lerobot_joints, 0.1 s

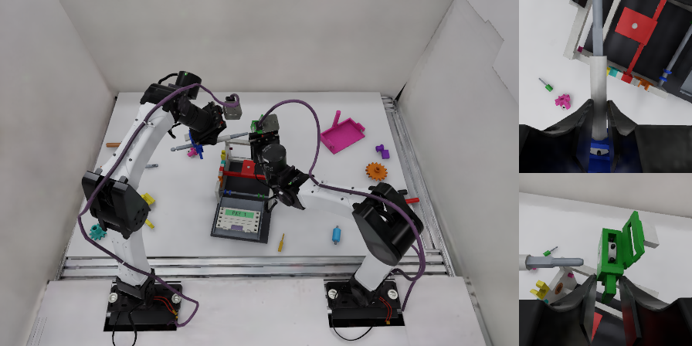R joints 44 96 56 33 29 4, 409 -18 209, 96 26 -10, 26 -97 0, 22. L joints -21 111 116 -69 24 51, 397 111 224, 24 -53 -81, -96 -26 -12, 16. Camera -170 -14 946, 53 -1 -85, -1 -100 0
{"right_j1.pos": 43.6, "right_j2.pos": 96.3, "right_j3.pos": 56.3, "right_j4.pos": 33.0, "right_j5.pos": 29.0, "right_j6.pos": 3.7, "right_grip.pos": 24, "left_j1.pos": -21.0, "left_j2.pos": 110.8, "left_j3.pos": 116.3, "left_j4.pos": -68.8, "left_j5.pos": 24.3, "left_j6.pos": 51.1, "left_grip.pos": 17}

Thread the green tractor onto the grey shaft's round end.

{"right_j1.pos": 43.7, "right_j2.pos": 96.2, "right_j3.pos": 56.0, "right_j4.pos": 33.5, "right_j5.pos": 29.1, "right_j6.pos": 3.3, "right_grip.pos": 0, "left_j1.pos": -21.0, "left_j2.pos": 110.8, "left_j3.pos": 116.3, "left_j4.pos": -68.8, "left_j5.pos": 24.3, "left_j6.pos": 51.1, "left_grip.pos": 0}
